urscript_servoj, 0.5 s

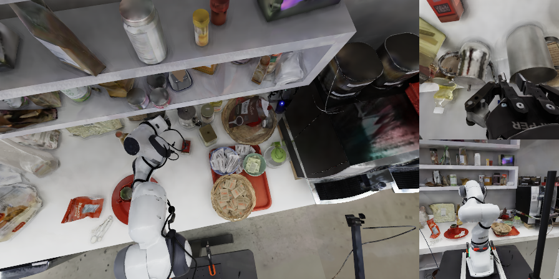R joints 8 58 -9 -72 -37 160 59, 874 17 139, 58 -26 -78, 39 92 -2, 28. Camera 456 -149 1209, 25 -4 -97, -15 -99 1
servoj([0.1404, 1.0089, -0.1543, -1.2560, -0.6414, 2.7985, 1.0381])
rq_move(173)

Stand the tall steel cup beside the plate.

servoj([0.1128, 1.1149, -0.1317, -1.1180, -0.6203, 2.7917, 1.0055])
rq_move(174)
